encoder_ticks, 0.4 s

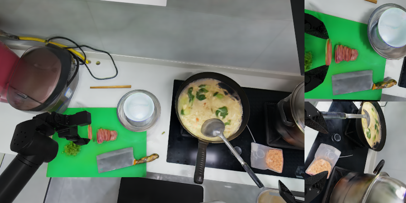R joints 32 -7 -59 -138 -1 43 78, 264 -446 189, 74 31 -59, 37 -93 -2, 92. L joints 20 68 13 -121 -2 38 -75, 349 386 113, 9 -29 -95, -96 -27 0, 67. Camera 204 78 1021, 34 4 -94, 12 -99 0
2414,1965,1371,472,2034,2538,2935,92,2275,2819,2199,677,2029,2486,1193,67

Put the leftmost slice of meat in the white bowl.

2414,1965,1371,472,2034,2538,2935,92,1873,2798,1818,692,1967,2590,1142,62
